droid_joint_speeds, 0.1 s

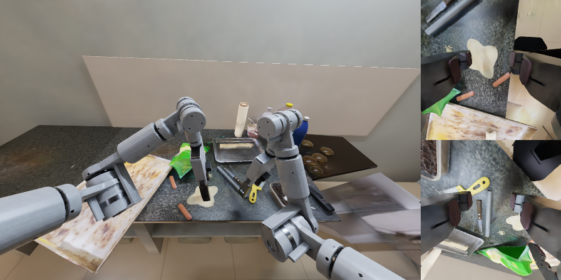R joints 149 -115 75 82 2 -136 -7, 516 -230 112, 11 8 -99, -57 82 0, 101. L joints -146 -110 144 -74 -43 109 16, 501 -2 129, 1 -17 -99, -100 -1 0, 102. Torso joints 346. Base. Camera 61 1 764, 80 -2 -60, 0 -100 4

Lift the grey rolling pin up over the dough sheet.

[0.00, 0.00, 0.00, -0.11, 0.00, 0.10, 0.00, 0.40, 0.00, 0.00, 0.00, 0.00, 0.00, 0.00, 0.00, 0.00, 0.000, 0.000, 0.000, 0.00]
